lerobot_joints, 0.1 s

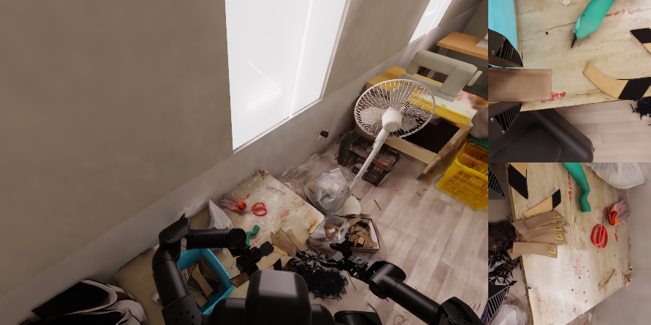R joints 15 -89 19 -119 -65 10 5, 410 -295 234, 57 47 -67, 64 -77 0, 88. L joints -81 35 -99 -113 144 60 69, 279 74 224, 0 0 -100, -79 -62 0, 41. Camera -62 69 1410, 66 4 -75, 6 -100 0
{"right_j1.pos": 14.9, "right_j2.pos": -89.2, "right_j3.pos": 18.9, "right_j4.pos": -118.9, "right_j5.pos": -64.9, "right_j6.pos": 9.9, "right_j7.pos": 5.2, "right_grip.pos": 94, "left_j1.pos": -81.3, "left_j2.pos": 35.4, "left_j3.pos": -99.5, "left_j4.pos": -113.4, "left_j5.pos": 144.4, "left_j6.pos": 59.6, "left_j7.pos": 69.5, "left_grip.pos": 43}

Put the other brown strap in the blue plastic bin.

{"right_j1.pos": 14.9, "right_j2.pos": -89.2, "right_j3.pos": 18.9, "right_j4.pos": -118.9, "right_j5.pos": -64.9, "right_j6.pos": 9.9, "right_j7.pos": 5.2, "right_grip.pos": 93, "left_j1.pos": -81.8, "left_j2.pos": 37.8, "left_j3.pos": -98.7, "left_j4.pos": -114.5, "left_j5.pos": 144.1, "left_j6.pos": 61.7, "left_j7.pos": 68.1, "left_grip.pos": 0}
